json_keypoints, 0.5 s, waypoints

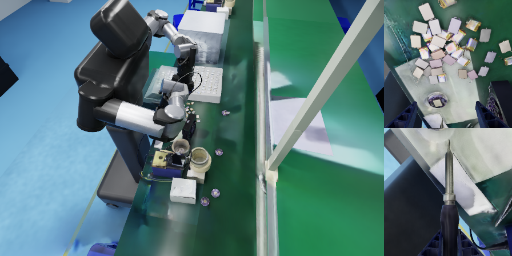R 118 21 104, -30 -12 -95, 82 -53 -20, 16. L 200 258 139, -5 -20 -98, 97 -26 1, 61. Camera 429 -646 1048, -11 59 -80, 98 19 0
{"right": {"points": [154.4, 35.0, 218.1, 103.5, 30.8, 108.0, 133.3, 11.4, 100.9]}, "left": {"points": [205.5, 282.9, 256.4, 239.2, 247.9, 139.4, 160.6, 268.7, 138.8]}}

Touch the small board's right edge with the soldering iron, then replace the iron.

{"right": {"points": [177.9, -5.9, 263.9, 133.6, -9.1, 151.9, 148.2, -24.0, 148.5]}, "left": {"points": [200.5, 273.5, 251.6, 234.8, 238.4, 134.6, 155.2, 259.4, 133.9]}}
